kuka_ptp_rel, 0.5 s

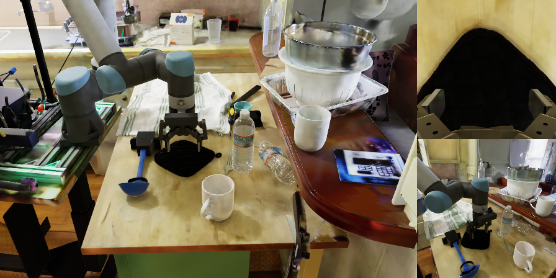R joints -229 -85 128 -133 -90 41, 376 -227 57, -1 1 -100, -100 0 1, 85. Camera 425 -1178 704, 2 84 -54, 100 -3 0

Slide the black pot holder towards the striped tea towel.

PTP_REL {A1 -0.03, A2 -6.87, A3 -6.62, A4 13.48, A5 0.00, A6 -0.02}
GRIP(85.0)
